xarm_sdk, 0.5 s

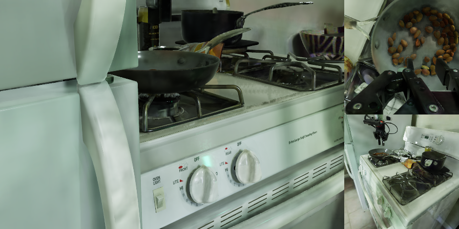R 559 327 152, 1 -1 -100, -40 92 -1, 38. Camera 57 775 194, 69 -66 -30, -69 -73 0
arm.set_servo_cartesian([559.1, 327.4, 152.3, -179.4, 0.6, -156.2])
arm.set_gripper_position(362)

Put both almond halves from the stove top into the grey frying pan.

arm.set_servo_cartesian([549.0, 326.7, 152.6, -180.4, -0.9, -155.8])
